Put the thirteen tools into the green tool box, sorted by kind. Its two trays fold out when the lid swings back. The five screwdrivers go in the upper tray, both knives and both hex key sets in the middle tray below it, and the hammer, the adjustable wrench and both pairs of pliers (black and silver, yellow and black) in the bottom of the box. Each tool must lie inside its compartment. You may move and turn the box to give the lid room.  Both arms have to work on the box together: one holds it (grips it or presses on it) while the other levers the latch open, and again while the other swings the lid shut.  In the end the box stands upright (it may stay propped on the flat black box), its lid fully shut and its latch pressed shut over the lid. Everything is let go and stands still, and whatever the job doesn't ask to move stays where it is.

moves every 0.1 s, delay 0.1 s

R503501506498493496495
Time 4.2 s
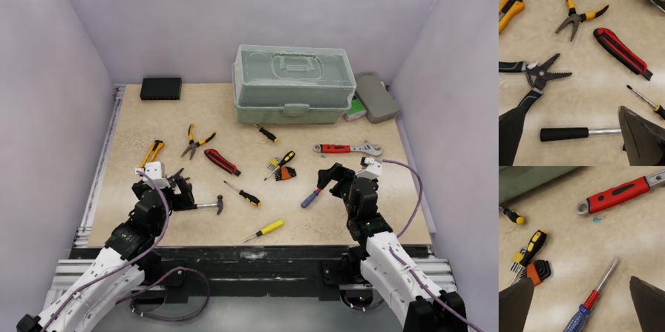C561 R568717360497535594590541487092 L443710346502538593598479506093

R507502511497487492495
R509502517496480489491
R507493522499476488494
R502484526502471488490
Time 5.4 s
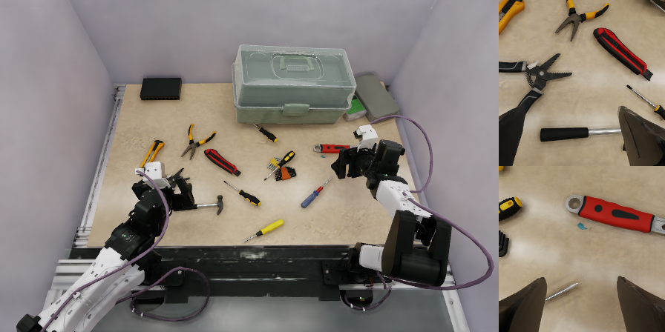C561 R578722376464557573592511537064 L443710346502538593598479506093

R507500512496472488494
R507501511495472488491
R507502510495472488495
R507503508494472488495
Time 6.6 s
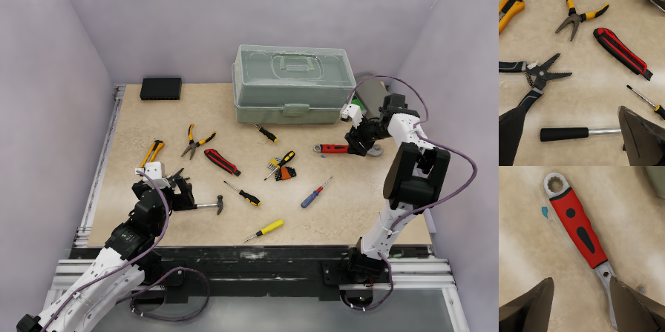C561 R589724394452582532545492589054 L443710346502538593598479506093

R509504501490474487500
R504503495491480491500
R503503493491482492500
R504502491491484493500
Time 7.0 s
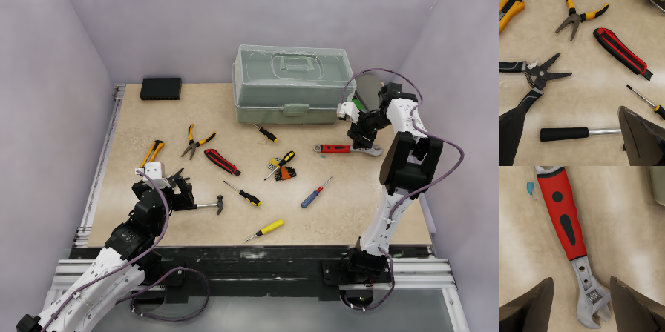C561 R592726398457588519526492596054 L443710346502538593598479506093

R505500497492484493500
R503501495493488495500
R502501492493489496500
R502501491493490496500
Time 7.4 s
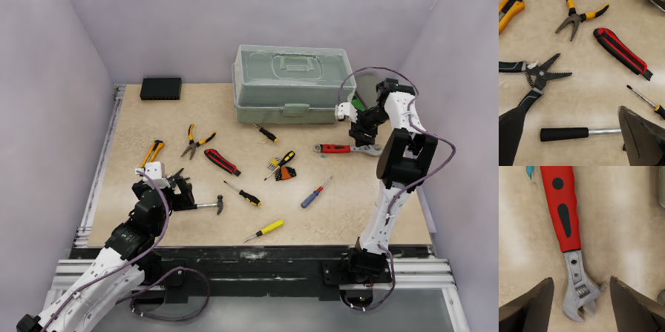C561 R594726400462592512514493599054 L443710346502538593598479506093

R502499496493489495500
R502500497493488495500
R501501495493489496500
R500501491493492498500
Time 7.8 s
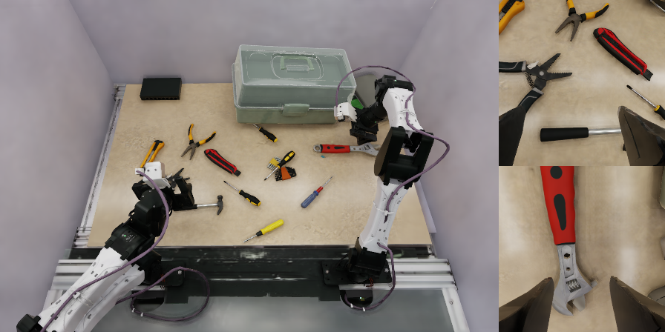C561 R596727403466594508504493600054 L443710346502538593598479506093

R499500488493495499500
R498498488495497500500
R497498489495498501500
R497498490496499501500
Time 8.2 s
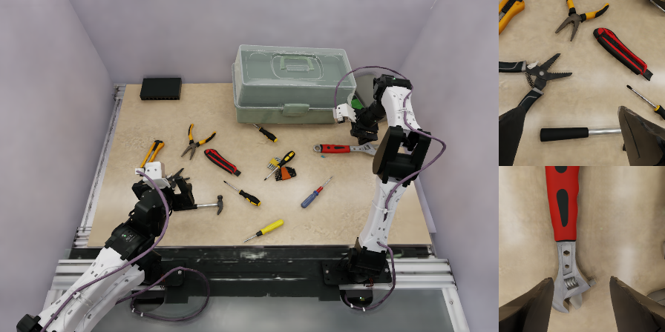C561 R596727403467594505501495600053 L443710346502538593598479506093

R497498490496499501500
R497498492496499501500
R498498494
R499498497
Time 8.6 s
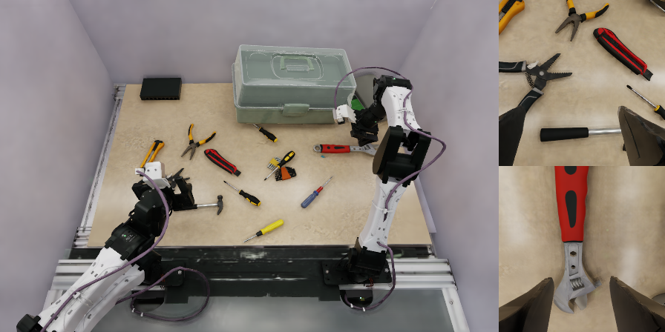C561 R596726400467594501500499600053 L443710346502538593598479506093

hold
hold
R500501501
R500501502
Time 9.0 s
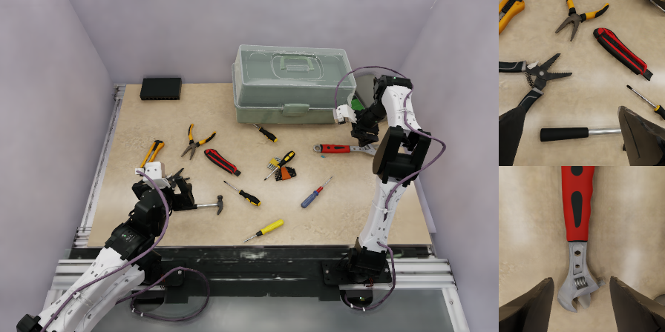C561 R596726400467594500500500600053 L443710346502538593598479506093

R500501502
hold
hold
hold
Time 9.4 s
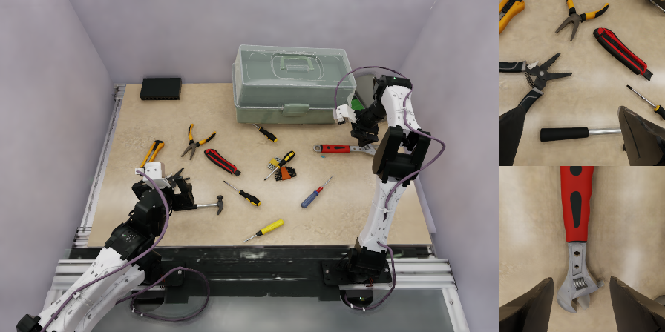C561 R596726400467594500500500600053 L443710346502538593598479506093

hold
R499514497
R498529494
R498537492
R499532498
R501520508507500499500
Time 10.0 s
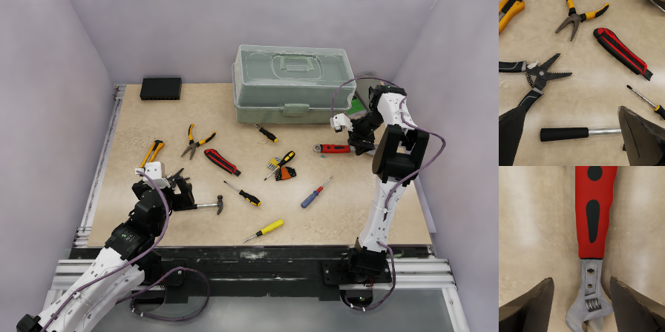C561 R595738395465594494500506600053 L443710346502538593598479506093

R502518510507500499500
R501516507505500499500
R500514504504500500500
R500510502
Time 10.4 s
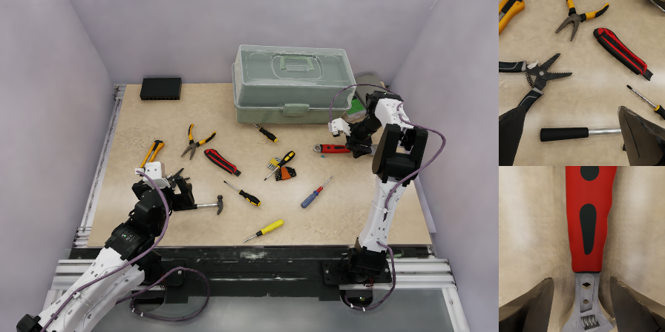C561 R595742398466594499500501600053 L443710346502538593598479506093

R500507500
R500504500
R499503499
R499503498500500500460
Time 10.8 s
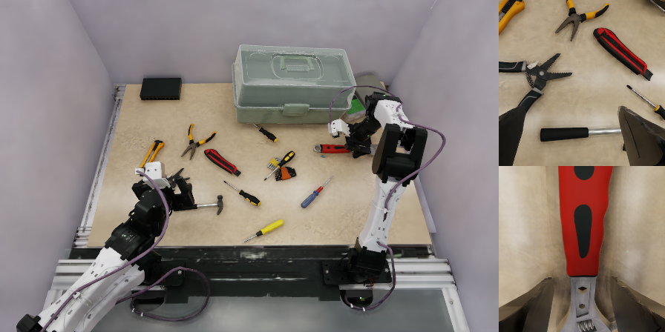C561 R595743398467594500500499600053 L443710346502538593598479506093

R498503497500500500460
R499503497500500500460
R499502498500500500477
R499502497499500500477
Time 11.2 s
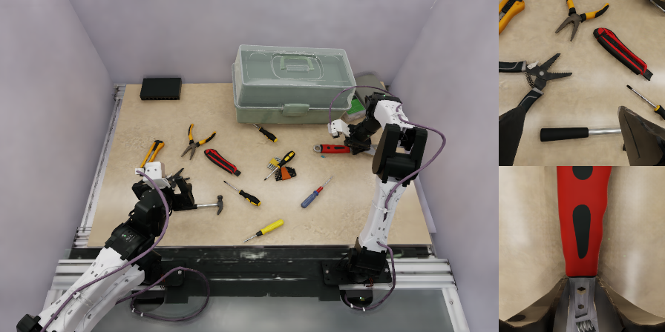C561 R595743398467594501500499600023 L443710346502538593598479506093

R499502498499500500477
R499483497499501500490
R499463496499502501490
R501451492499510501490
R503440489500518501490
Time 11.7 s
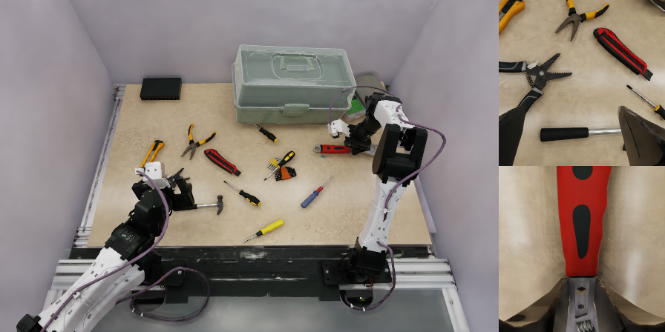C561 R595743397466594498500502600023 L443710346502538593598479506093

R505434491503525500490
R506428492505529499490
R508430489506531499490
R510437487505533500490
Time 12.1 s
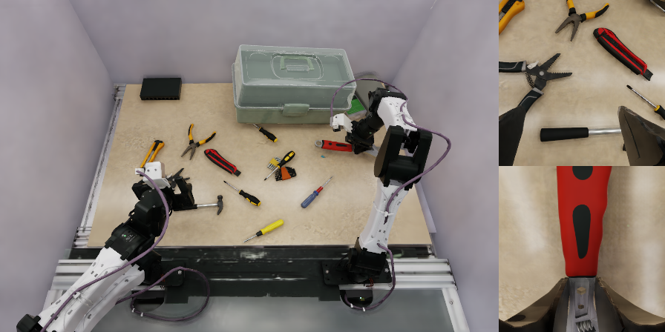C561 R595732394467594504520503598023 L443710346502538593598479506093

R512447486504533501490
R513453488504534500490
R513456490504534500490
R513458493505533499490
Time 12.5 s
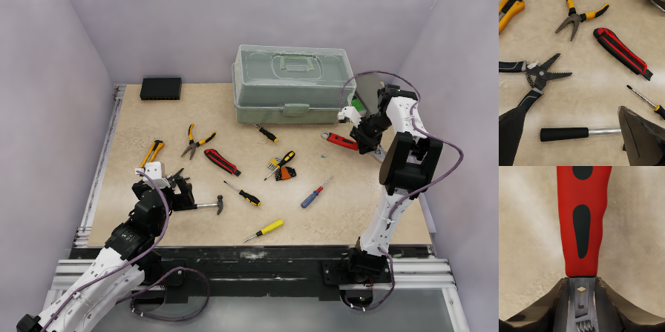C561 R597725387469595509547507588023 L443710346502538593598479506093

R515459495507533498490
R516462496508533498490
R517467496508534498490
R518470498509534497490
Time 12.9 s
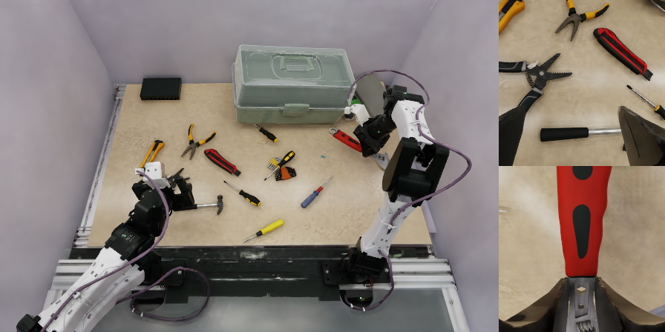C561 R599721382473595515569508572023 L443710346502538593598479506093

R519475501509534497490
R520478502509534496490
R522482504510534496490
R523485505511534495490
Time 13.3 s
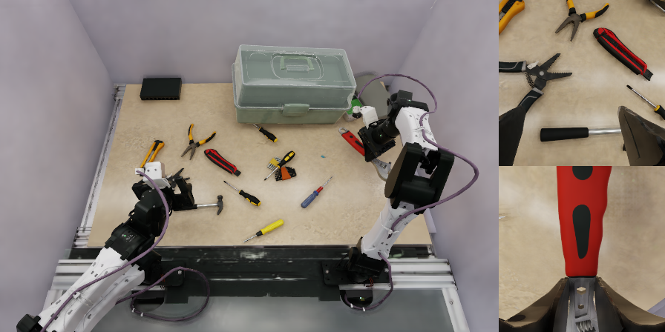C561 R601723378480596519586508550023 L443710346502538593598479506093

R525490507511533495490
R525491510512531494490
R524488514512525494490
R523486517513521494490
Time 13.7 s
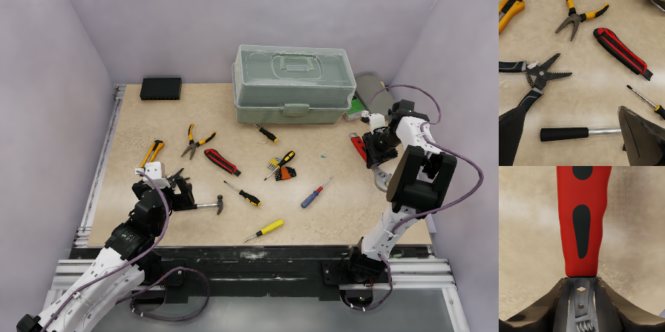C561 R605729374487597521596507526023 L443710346502538593598479506093

R522482519514517494490
R522481519514515494490
R521481518513513494490
R520479518512512494490
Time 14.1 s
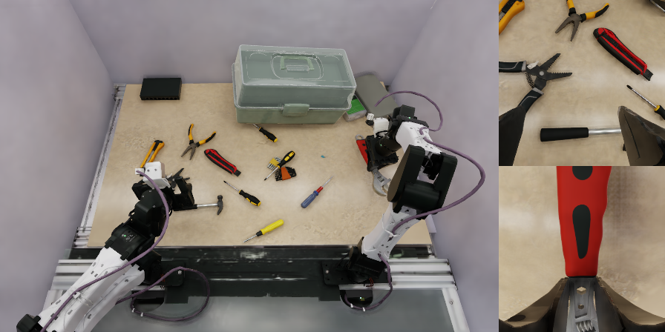C561 R607733374491597523599506515023 L443710346502538593598479506093

R520479518512511494490
R520480517512511495490
R519481516512510495490
R518479516511509495490
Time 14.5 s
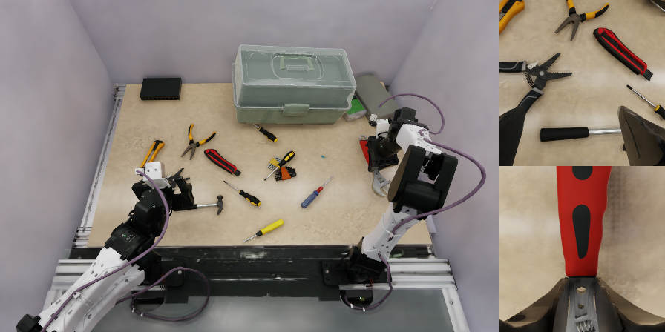C561 R608734374494597525600505508023 L443710346502538593598479506093

R516476517511507495490
R515474519511505495490
R515474519511505495490
R515474518511504495490
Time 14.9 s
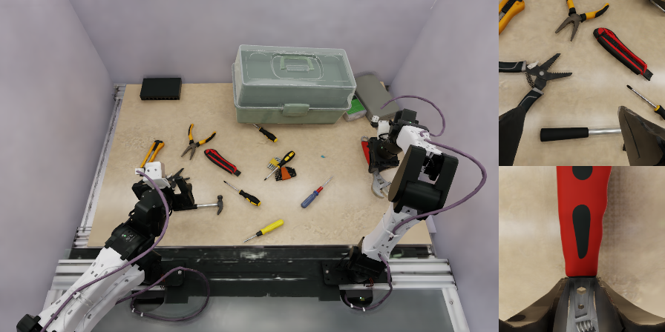C561 R609735374494597525600504506023 L443710346502538593598479506093

R514474518511504495490
R512476516509502495490
R508482514507501496490
R504491510504500498490
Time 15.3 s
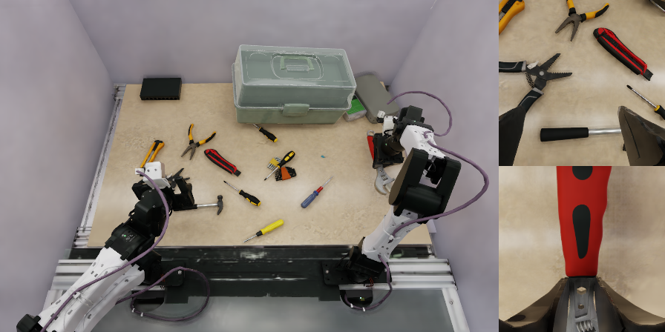C561 R612728378500594534600500502023 L443710346502538593598479506093

R500501503
R498505498
R498505497
R498505497
R498505497
R498505497
R498505498
R498505497
R498505498
R498504498
R498520498
R498535498
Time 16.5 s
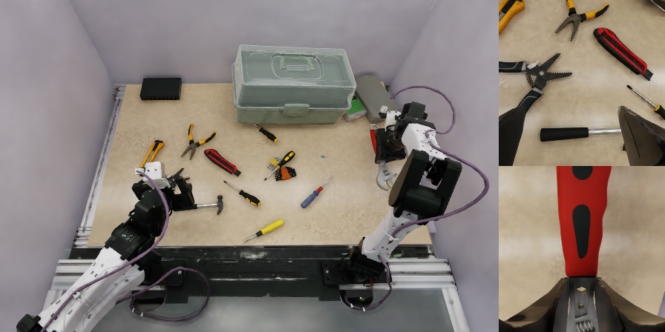C561 R613728379500593536600499502023 L443710346502538593598479506093

R499544499
R499542501
R501534505
R502517508503499499515
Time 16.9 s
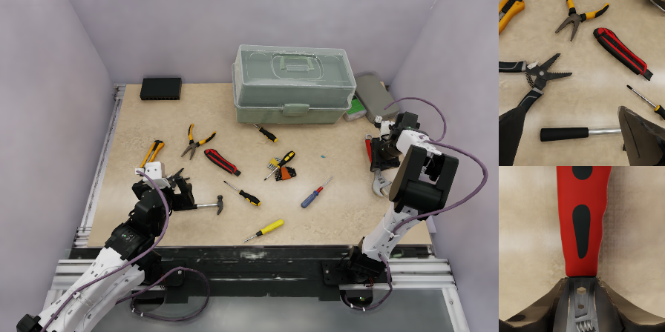C561 R612740377499595531600501502023 L443710346502538593598479506093

R502508509504499499515
R501503507503499499514
R499503502
R497486498
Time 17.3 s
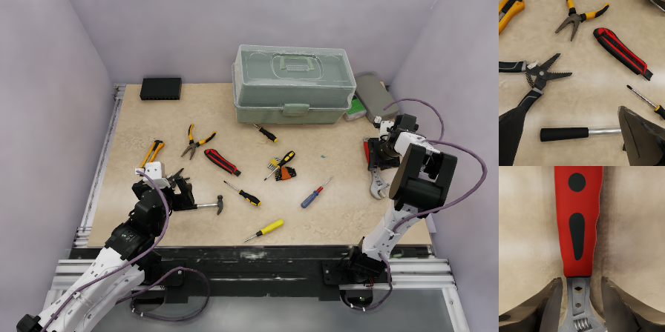C561 R613741380501593536600499502037 L443710346502538593598479506093

R497468495
R488450497498502501500
R480437499500506501500
R463439500501512502507
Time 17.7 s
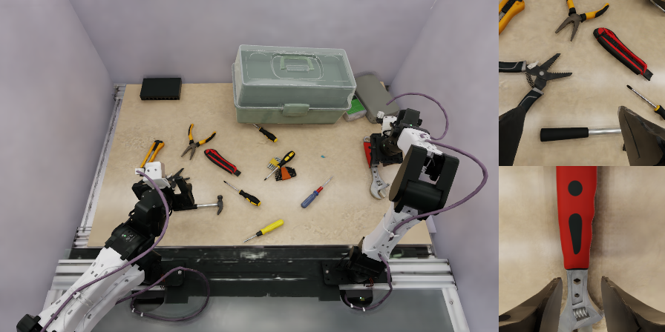C561 R613730382502592539600498500037 L443710346502538593598479506093

R449450498499516503507
R444469496498519503509
R448481495497521503505
R456488495497522502500
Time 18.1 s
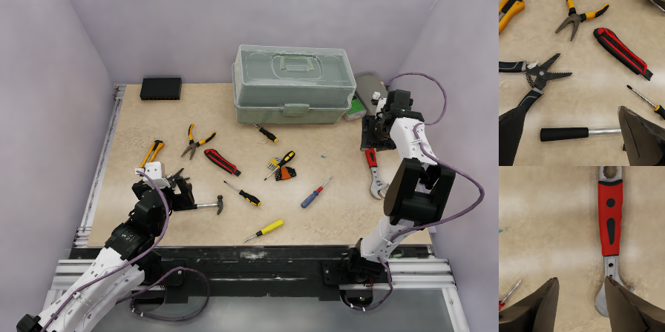C561 R596716385504590543600500490046 L443710346502538593598479506093

R460492497499522501506
R461494500501522499505
R461496501502521498500
R460500502502521498500
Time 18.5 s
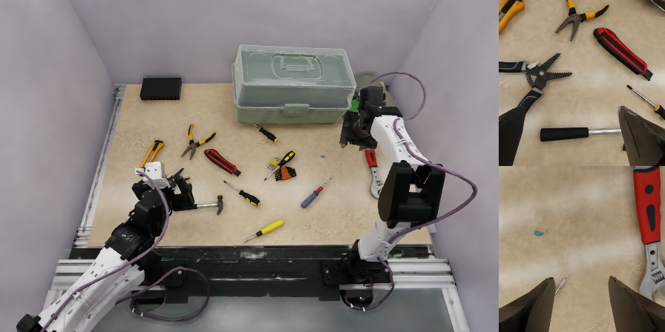C561 R582715386510590542597502475051 L443710346502538593598479506093

R461503503503521498500
R463507504503521497500
R464513505502521496500
R464519506501520495500
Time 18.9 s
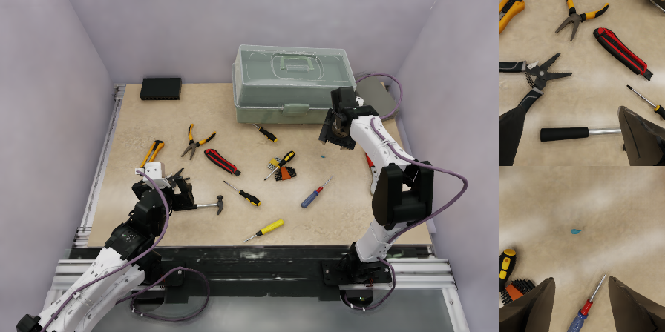C561 R567714387515588545592504462051 L443710346502538593598479506093

R466522506501520495500
R467523505501520494500
R468521504502520494500
R471519504502519493500
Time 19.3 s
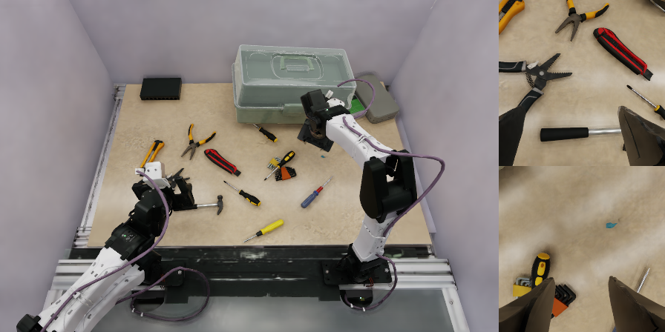C561 R552719390522586546586504450051 L443710346502538593598479506093

R482517500501516493500
R488515499500515493500
R492513497500513493500
R494512499500512492500
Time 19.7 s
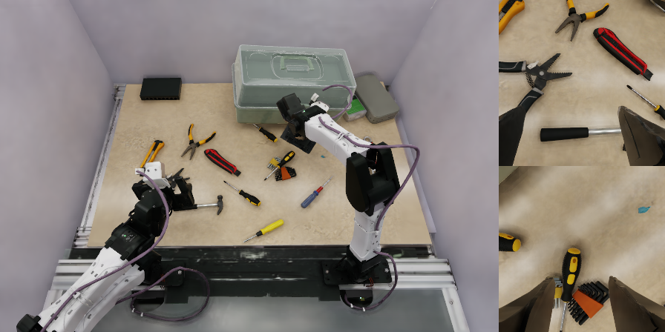C561 R542722392527584546580506441051 L443710346502538593598479506093

R495513497499510492500
R496513495498508492500
R499512494497507492500
R501511494497506492500
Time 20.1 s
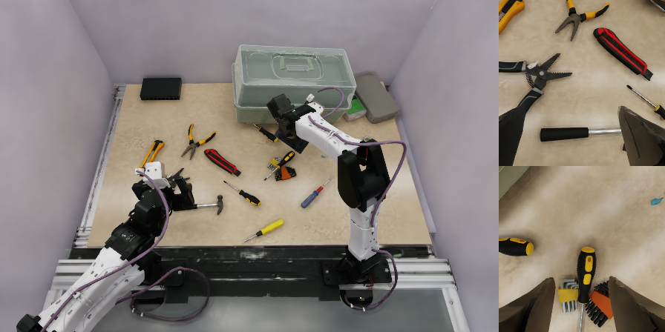C561 R538723393531583546576508435051 L443710346502538593598479506093

R502511495497506491500
R502512495497505491500
R502512494497505491500
R505512493496504492500
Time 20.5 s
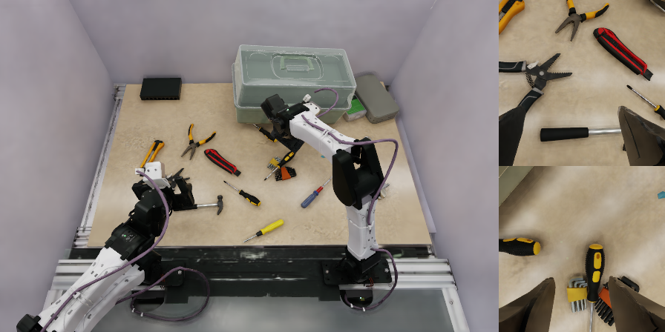C561 R535723394533582546574508433051 L443710346502538593598479506093

R508510493496503492500
R510509493496502492500
R510509493496502492500
R510509493496502492500
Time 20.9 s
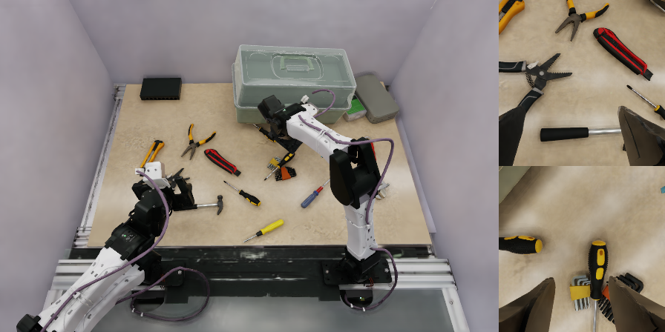C561 R534723393534582545573508432051 L443710346502538593598479506093

R510509493496501492500
R509509494497501493500
R507506495497500495500
R504503497499500497500
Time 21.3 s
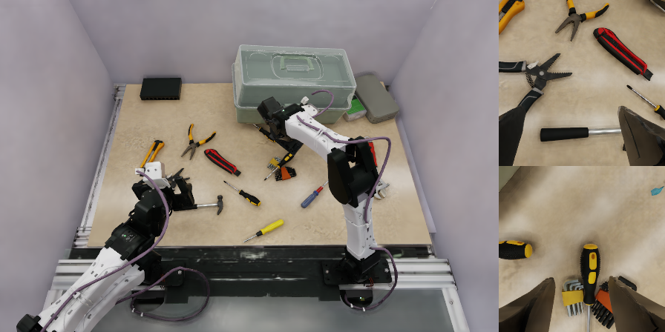C561 R537725392539581543572502431051 L443710346502538593598479506093

R502501498
hold
hold
hold
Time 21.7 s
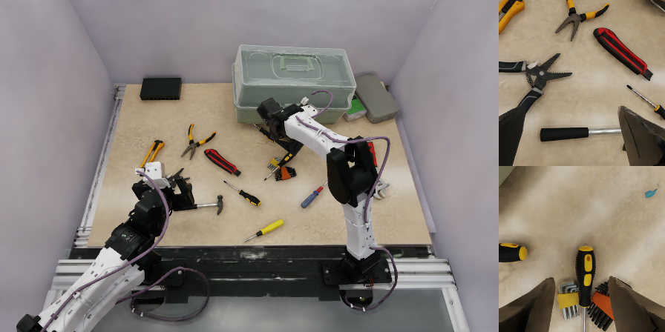C561 R537726392541581543572500431051 L443710346502538593598479506093

hold
hold
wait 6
R500514500500501501500
R502528499
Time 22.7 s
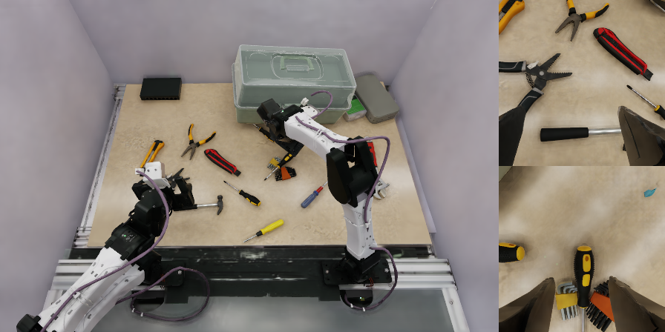C561 R538726392541581542572500431051 L443710346502538593598479506093

R502536498
R500536501
R496531505
R495529506
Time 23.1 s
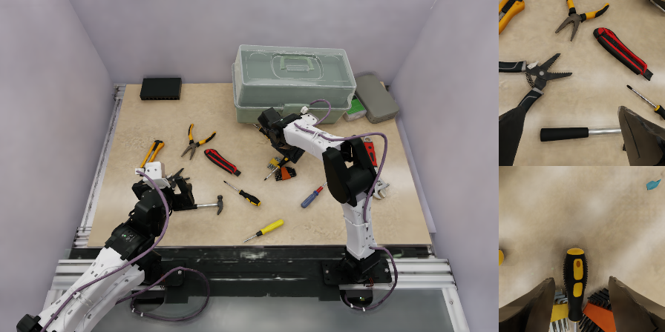C561 R539736390542581541572498430051 L443710346502538593598479506093

R495523505
R496520504
R497512504
R498508503
